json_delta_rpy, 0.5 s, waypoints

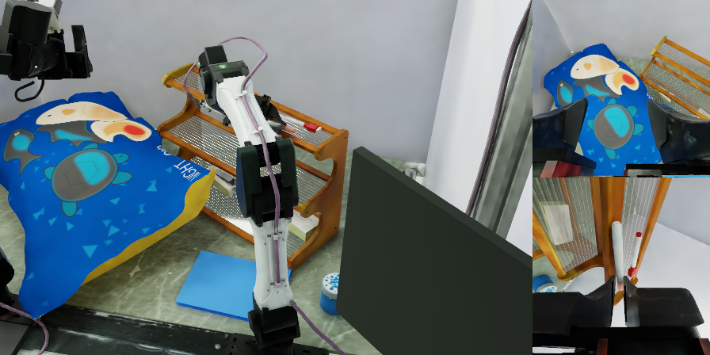R 379 -226 314, 65 -33 -68, 65 -22 73, 10. L 296 199 456, 95 10 -30, 13 -99 5, 88. Camera -710 -437 1030, 77 17 -61, 21 -98 0

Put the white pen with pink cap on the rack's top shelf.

{"right": {"position": {"x": 26.7, "y": -0.5, "z": 8.3}, "rotation": {"roll": 2.9, "pitch": -2.4, "yaw": 0.5}, "grip": 0.00}, "left": {"position": {"x": 0.0, "y": 0.2, "z": 0.2}}}
